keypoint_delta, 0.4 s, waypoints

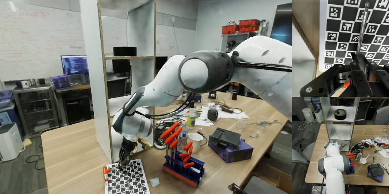R -141 582 623, -36 91 -19, 35 -5 -93, 5. Camera 628, 0 29 96, 100 0 0

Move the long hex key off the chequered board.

R518493484534499445541494460
